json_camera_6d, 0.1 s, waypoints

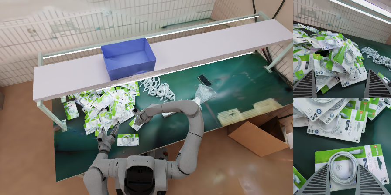R -73 208 1431, -20 26 94, 72 -62 32, 66. L -284 227 1294, 2 -59 80, 95 -23 -20, 119. Camera 1396, 2 -53 -85
{"right": {"position": [-0.073, 0.208, 1.431], "rotation": [-0.668, -0.741, 0.067, 0.717, -0.618, 0.322], "gripper": 0.066}, "left": {"position": [-0.284, 0.227, 1.294], "rotation": [-0.301, -0.772, -0.560, 0.953, -0.229, -0.198], "gripper": 0.119}}

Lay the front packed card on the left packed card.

{"right": {"position": [-0.113, 0.257, 1.400], "rotation": [-0.607, -0.788, 0.100, 0.776, -0.562, 0.286], "gripper": 0.061}, "left": {"position": [-0.284, 0.227, 1.294], "rotation": [-0.301, -0.772, -0.560, 0.953, -0.229, -0.198], "gripper": 0.119}}
